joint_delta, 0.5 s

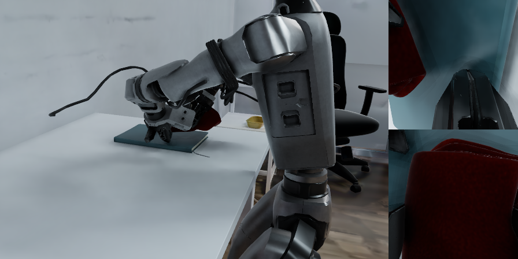R joints -16 -37 -2 -29 5 76 46, 260 -183 48, 45 33 -83, 57 -82 -2, 62. L joints -78 6 -62 64 44 -54 -29, 279 -112 24, -6 -60 -80, -3 80 -59, 0. Camera -73 788 334, 29 -92 -28, -95 -31 3

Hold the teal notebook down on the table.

R476495347752485419470459 L533589523290486604342500
